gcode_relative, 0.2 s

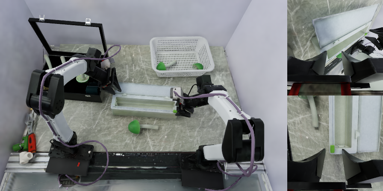R 228 -178 100, 4 71 -70, 100 1 7, 48. L 300 132 112, 8 -66 -75, 1 -75 66, 44. Camera -191 -28 939, 50 2 -87, 8 -100 2

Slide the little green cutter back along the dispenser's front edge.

T1 G91 G1 X1.2 Y0.5 Z0.4 A0.0 B0.0 C0.0 S48.7
T2 G91 G1 X0.2 Y0.4 Z0.3 A0.0 B0.0 C0.0 S44.5
